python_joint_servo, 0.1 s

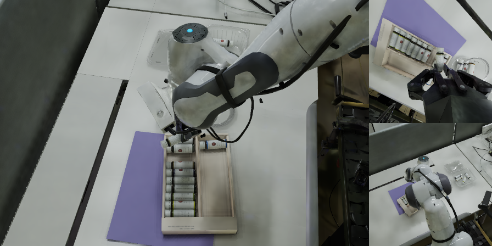R joints 3 34 -17 -114 22 146 116, 598 -138 90, 5 5 -100, 59 -81 -1, 22. Camera 498 471 996, 9 -58 -81, -99 -16 0
arm.servo_j([0.054, 0.585, -0.289, -1.989, 0.375, 2.543, 2.022])
arm.gripper.move(0.022)

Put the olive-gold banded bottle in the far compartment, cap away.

arm.servo_j([0.151, 0.586, -0.344, -2.065, 0.443, 2.618, 2.327])
arm.gripper.move(0.000)
